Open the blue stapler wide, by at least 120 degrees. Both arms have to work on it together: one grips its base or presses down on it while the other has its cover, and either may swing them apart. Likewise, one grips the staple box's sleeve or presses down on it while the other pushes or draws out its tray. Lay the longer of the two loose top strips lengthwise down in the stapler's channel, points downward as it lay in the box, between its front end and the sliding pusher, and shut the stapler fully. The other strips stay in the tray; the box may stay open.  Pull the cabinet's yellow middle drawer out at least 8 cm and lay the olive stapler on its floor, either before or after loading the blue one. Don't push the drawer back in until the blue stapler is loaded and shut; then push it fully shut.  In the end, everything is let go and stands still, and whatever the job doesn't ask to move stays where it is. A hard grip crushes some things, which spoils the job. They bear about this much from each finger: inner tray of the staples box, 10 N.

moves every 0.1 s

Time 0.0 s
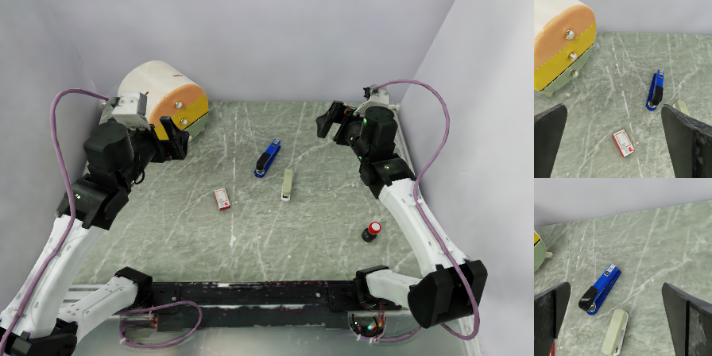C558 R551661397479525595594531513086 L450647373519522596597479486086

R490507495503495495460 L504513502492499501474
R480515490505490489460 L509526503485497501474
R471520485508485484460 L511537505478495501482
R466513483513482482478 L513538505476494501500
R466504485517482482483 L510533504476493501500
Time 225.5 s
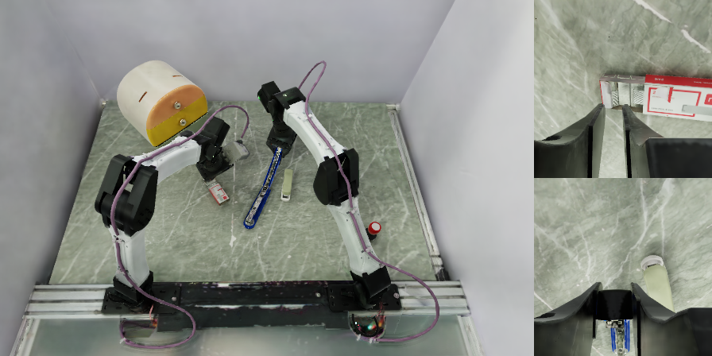C558 R521717410513596524591498460027 L464730391511594532554521418016

L495509502500497503500
L498502502
L500498502
L500498501
hold
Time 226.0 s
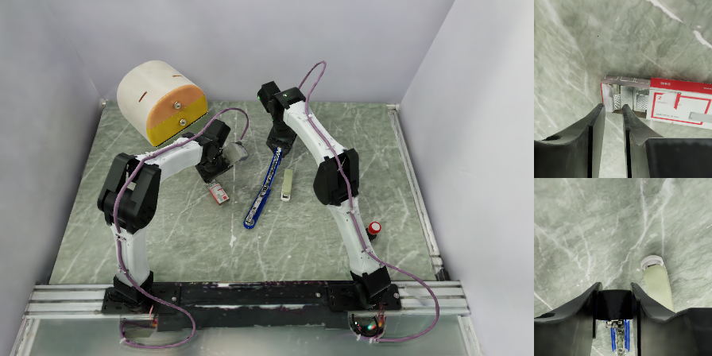C558 R521717410513596524591498460027 L463731392508594532555523420016

hold
hold
L501499502
L501499505502500500500
L501500504
L501501503501500500500
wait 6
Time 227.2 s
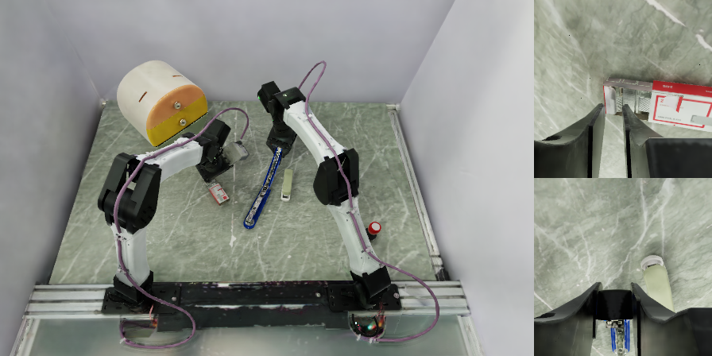C558 R521717410513596524591498460027 L463731392508594533555524420016

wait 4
L500501500
L500502500499500500500
L500504499
L500505498
L500505498498500501500
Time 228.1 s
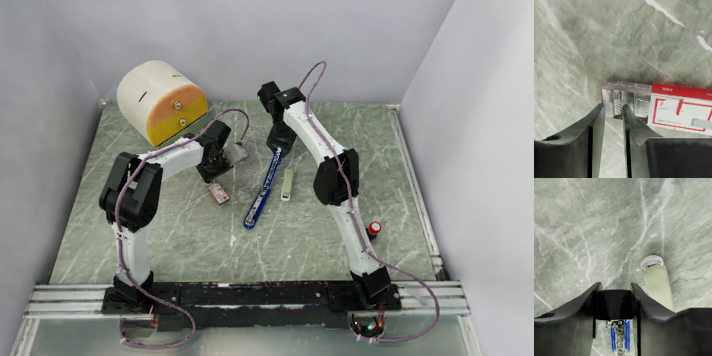C558 R521717410513596524591498460027 L463733392507594532555523420016

L500505499
L499505498
L499505498
L499506498498500501500
L499507497
L499507497
L499507497
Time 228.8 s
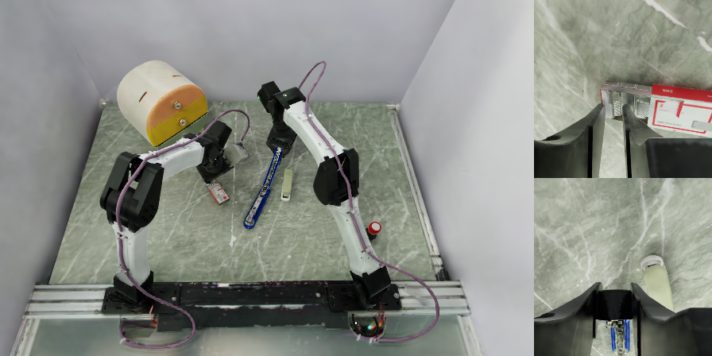C558 R521717410513596524591498460027 L463733392506594532555524420016

L499507497
L499507497
L499507497
L499507497
L499506498
L499506498
L499506498
L499506498
L499506498
L499506498
L499506498
L499506498
L499506498
L499507497497500500500
L499507497497500500500
L499507497497500500495
L499507497497500500495
L499507497497500500500
L499507496496500500500
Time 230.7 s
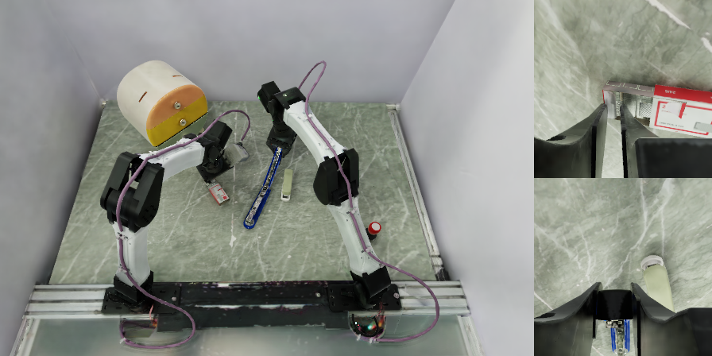C558 R521717410513596524591498460027 L463733393505594533555525420012

L500508496496501499500
L500508496496500499500
L500507496496500499500
L499507496496500499500
L499508496496500499500
L500507496496501499500
L500508496496501499500
L500508496496501499495
L500508496496500499495
L500508495496501499495
L499507496496500499495
L499507496496500499495
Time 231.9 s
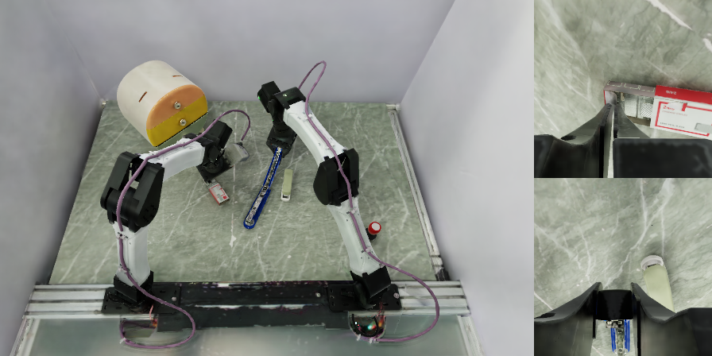C558 R521717410513596524591498460027 L463733393505594534555526421001

L500508495496501499500
L500508494496501499500
L500508494496501499500
L500508494496501499500
L500508494496501499507
L500508494496501499500
L500508494496501499500
L500508494496501499500
L500508494496501499500
L500508494496501499500
L500508494496501499500
L500508494496501499500
L500508494496501499500
L500508494496501499500
L500508494496501499500
L500508494496501499500
L500508494496501499500
L500507495496501499500
L499505496497500499500
L499503497
L499501498499500499500
L499499499
L500497499
L500495499500500498500
L500493500
L500492500501500498500
L500491500
L501491500501500498515
L501491499501500497515
L501491499500501497512
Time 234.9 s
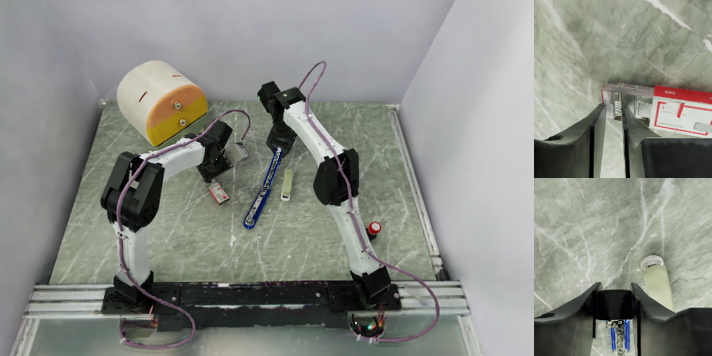C558 R521717410513596524591498460027 L463733393505594534555526421014

L501492499
L500493498
L500494498
L500494498
L500493499
